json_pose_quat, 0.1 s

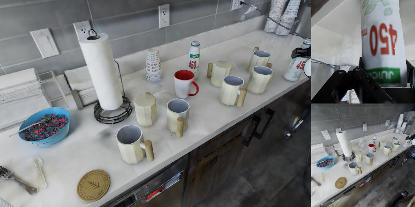R 508 -476 117, 58 -53 -61, 67 74 0, 58. Camera 187 505 521, 67 -36 -65, -51 -86 -5
{"arm": {"position": [0.508, -0.476, 0.117], "rotation": [0.410, 0.325, 0.837, -0.158], "gripper": 0.058}}

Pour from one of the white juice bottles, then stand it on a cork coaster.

{"arm": {"position": [0.506, -0.476, 0.120], "rotation": [0.410, 0.324, 0.837, -0.159], "gripper": 0.018}}
